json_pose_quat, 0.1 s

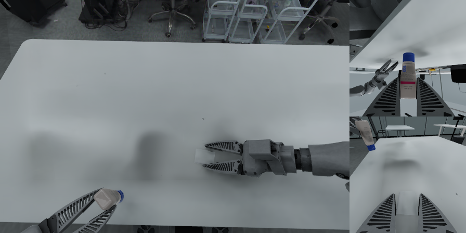R 464 -66 25, 16 81 -57, 98 -19 0, 59. L 329 217 136, 66 -67 -35, 71 70 -1, 42. Camera 338 52 589, 44 -1 -90, 0 -100 1
{"right": {"position": [0.464, -0.066, 0.025], "rotation": [0.296, -0.685, -0.562, -0.358], "gripper": 0.059}, "left": {"position": [0.329, 0.217, 0.136], "rotation": [0.526, 0.315, 0.758, -0.222], "gripper": 0.042}}

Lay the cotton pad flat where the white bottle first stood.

{"right": {"position": [0.464, -0.067, 0.020], "rotation": [0.294, -0.686, -0.562, -0.356], "gripper": 0.061}, "left": {"gripper": 0.000}}
